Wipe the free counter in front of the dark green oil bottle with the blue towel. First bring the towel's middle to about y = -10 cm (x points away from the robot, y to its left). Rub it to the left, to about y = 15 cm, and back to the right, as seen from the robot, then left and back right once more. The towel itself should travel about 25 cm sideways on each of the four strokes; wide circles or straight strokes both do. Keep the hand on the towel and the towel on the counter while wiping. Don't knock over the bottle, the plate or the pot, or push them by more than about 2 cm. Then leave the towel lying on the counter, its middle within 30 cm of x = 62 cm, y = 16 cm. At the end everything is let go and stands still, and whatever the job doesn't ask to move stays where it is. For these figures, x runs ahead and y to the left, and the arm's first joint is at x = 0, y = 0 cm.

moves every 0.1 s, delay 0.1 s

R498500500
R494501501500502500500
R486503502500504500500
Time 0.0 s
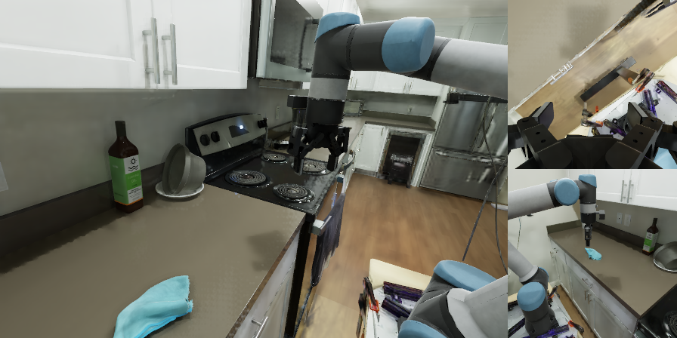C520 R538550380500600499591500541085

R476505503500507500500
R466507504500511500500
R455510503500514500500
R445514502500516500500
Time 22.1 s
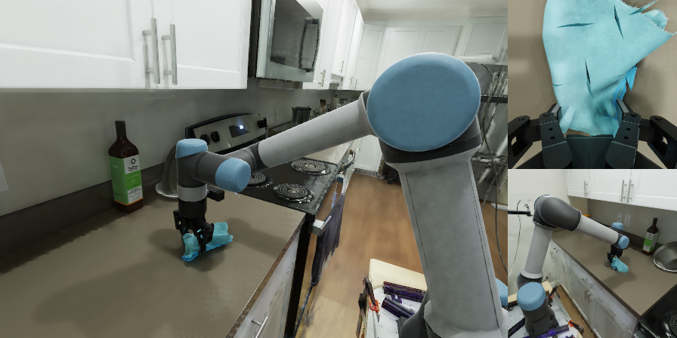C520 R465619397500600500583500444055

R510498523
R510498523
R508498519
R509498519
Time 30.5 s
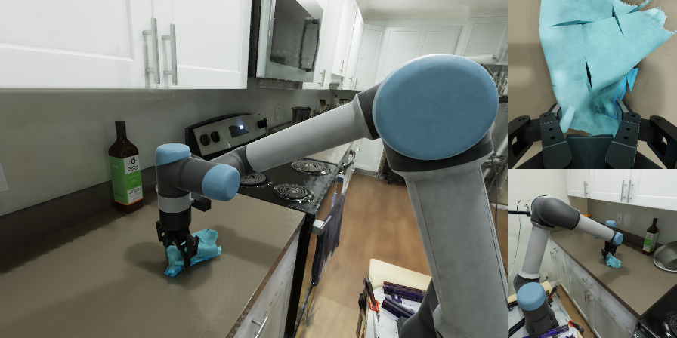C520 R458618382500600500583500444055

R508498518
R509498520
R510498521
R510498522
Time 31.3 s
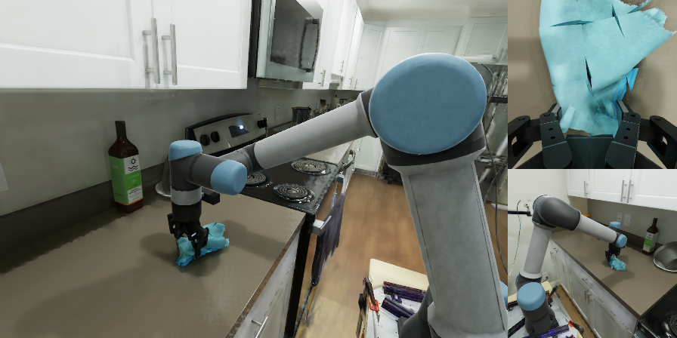C520 R462618392500600500583500444055

R509498519
R509498520
R510498522
R510498522
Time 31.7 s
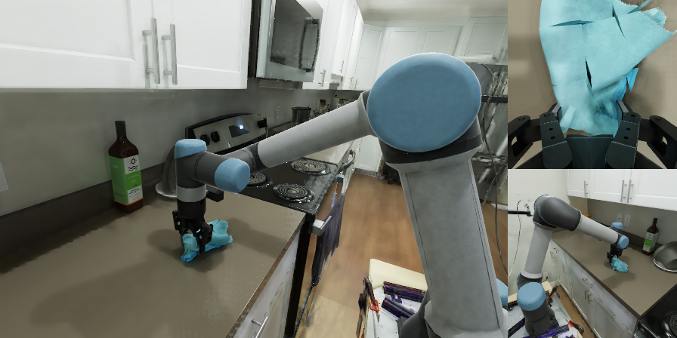C520 R464618396500600500583500444055

R510498522
R510498523
R508498518
R508498518
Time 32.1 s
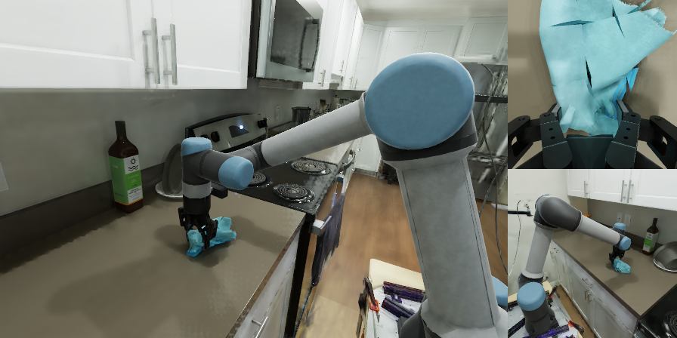C520 R467618402500600500583500444055

R509498518
R509498520
R510498521
R510498522
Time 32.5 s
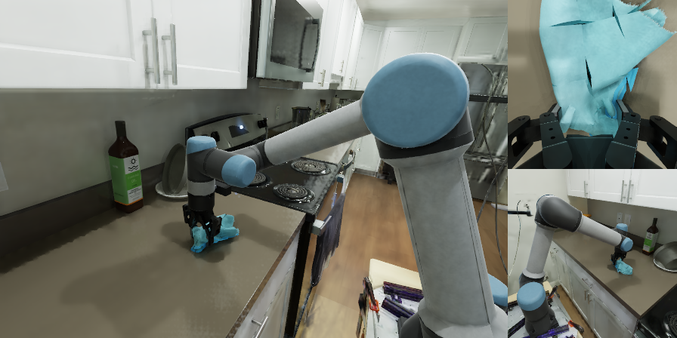C520 R469619406500600500583500444055

R510498522
R510498522
R508498518
R507498517
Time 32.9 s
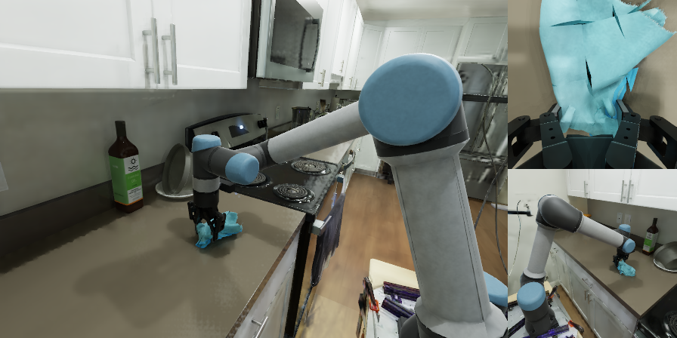C520 R471619411500600500583500444055

R507498515
R506498515
R506498514
R505498513
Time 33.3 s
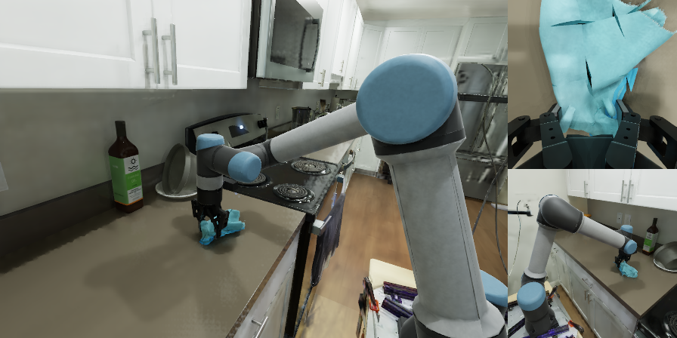C520 R473619415500600500583500444055

R505498512
R504498511
R504498510
R503498509
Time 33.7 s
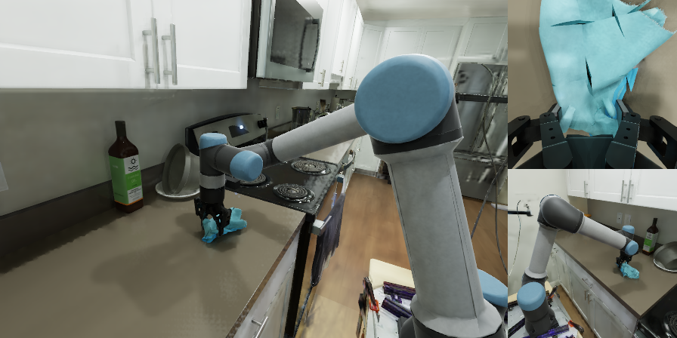C520 R474619418500600500583500444055

R503498509
R502498508
R502498507
R501498507
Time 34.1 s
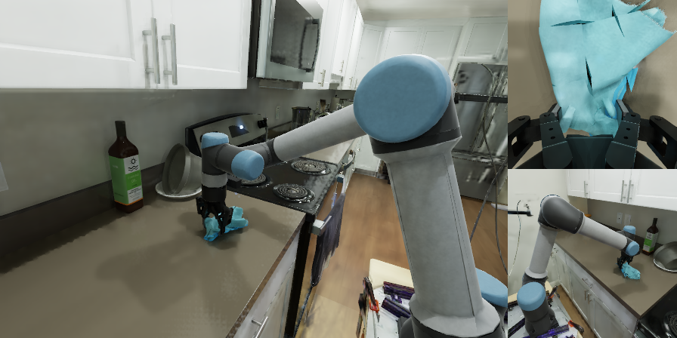C520 R475619420500600500583500444054

R501498506
R501498506
R501498505
R501498505
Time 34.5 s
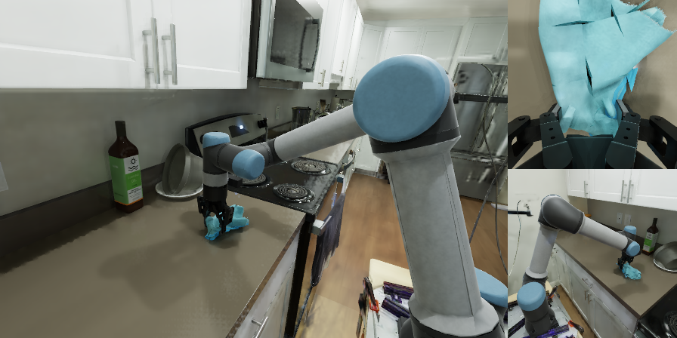C520 R476618421500600500583500444054

R501498505
R500498505
R500498505
R500498505
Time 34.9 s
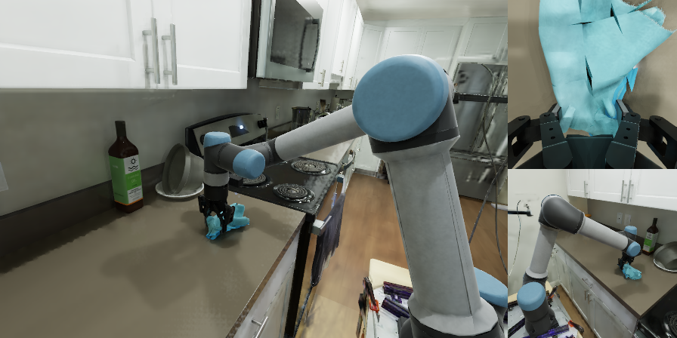C520 R477618422500600500583500444054

R500499505
R500499504
R500499504
R500499503
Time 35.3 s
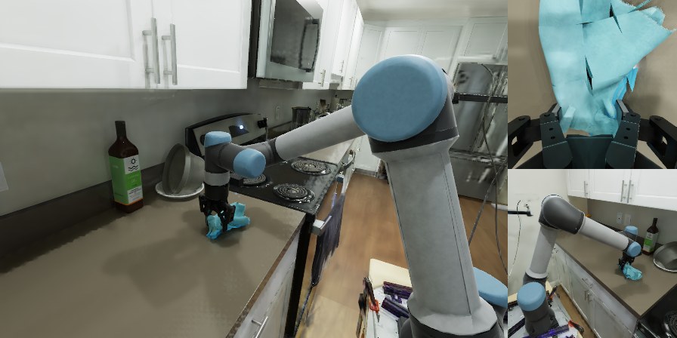C520 R477618423500600500583500444054

R500499503
R499499502
R499499502
R499499501
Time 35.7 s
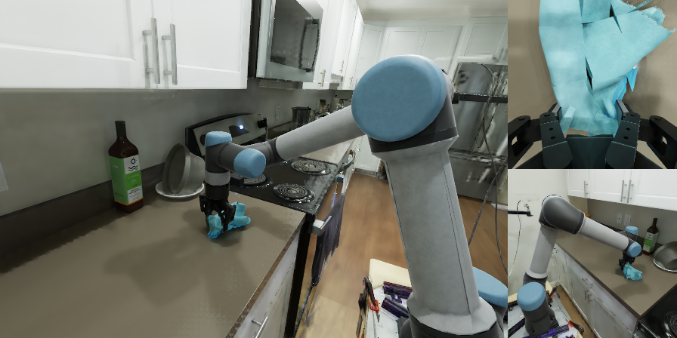C520 R477618423500600500583500444054

hold
hold
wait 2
R499499500500500500531
R500498500500500500531
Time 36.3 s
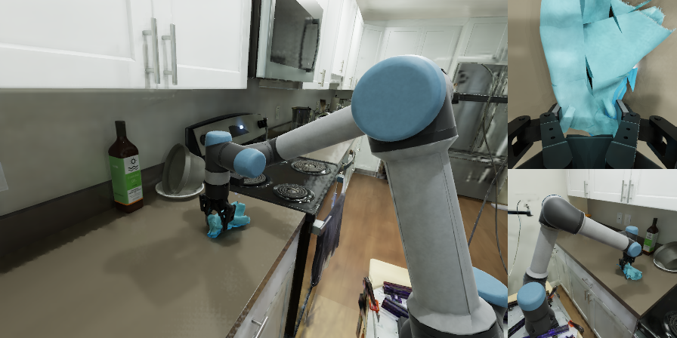C520 R477618424500600500583500444054

R500493500500500500531
R500488499500500499531
R500472499500500499522
R500457499500500500509
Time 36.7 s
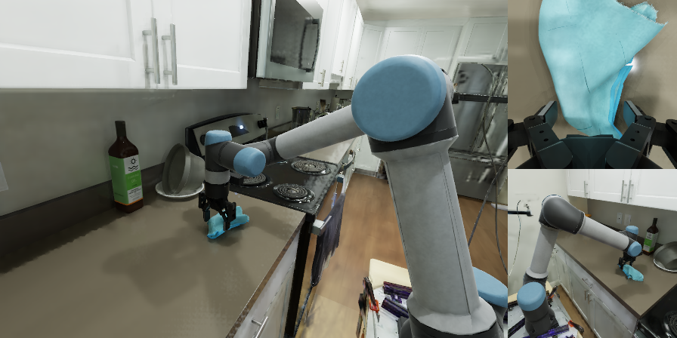C520 R477617424500600500583500444081

R500451499
R500451499
R500462499
R501474499
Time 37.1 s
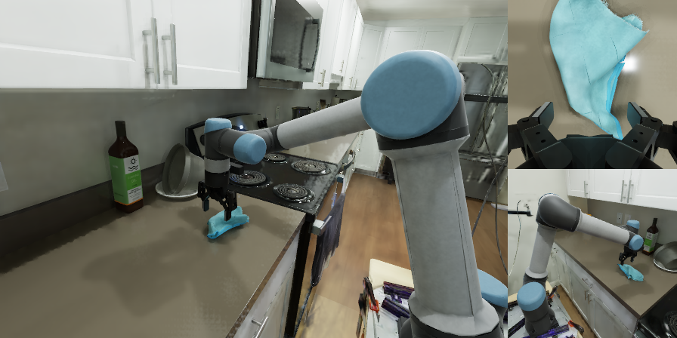C520 R477607424500600500583500444085

R501484499
R501490499
R501494499
R501495499
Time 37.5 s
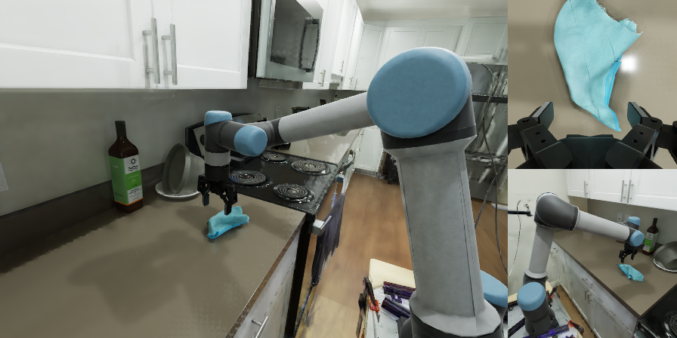C520 R477603424500600500583500444085

R500496499
R500497500
hold
hold
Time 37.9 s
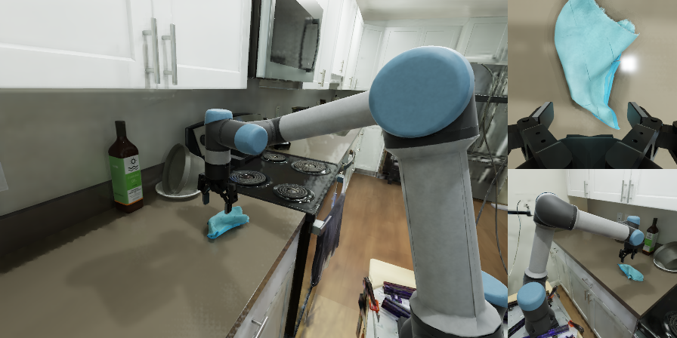C520 R477602424500600500583500444085

hold
hold
hold
hold
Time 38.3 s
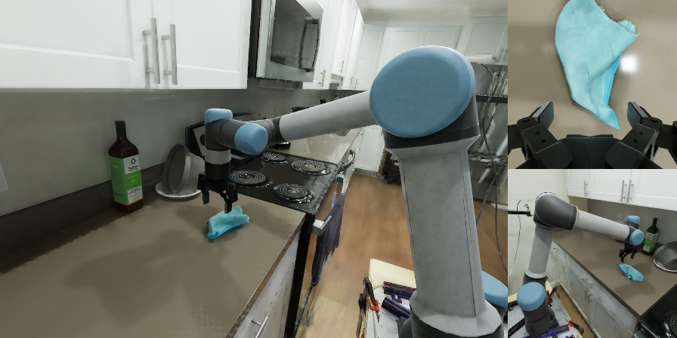C520 R477602424500600500583500444085

hold
hold
hold
hold
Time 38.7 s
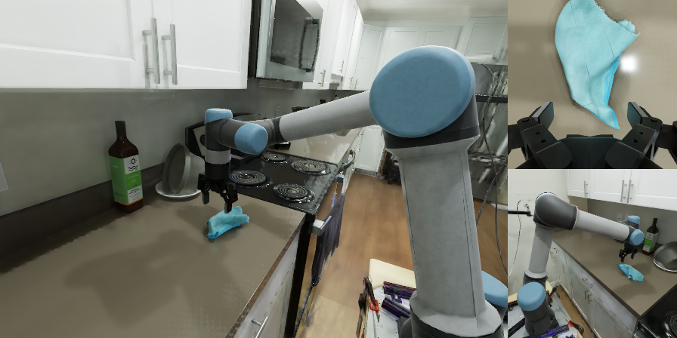C520 R477602424500600500583500444085

hold
hold
hold
hold
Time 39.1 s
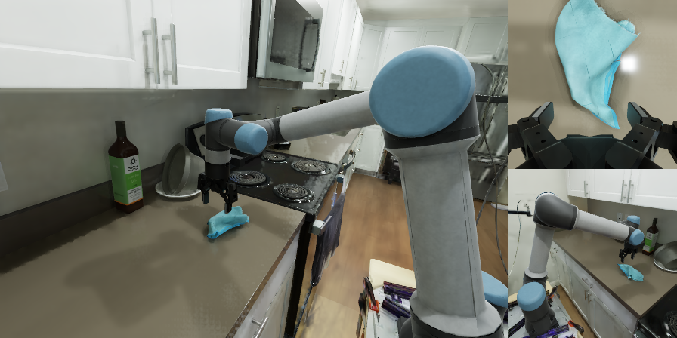C520 R477602424500600500583500444085

done
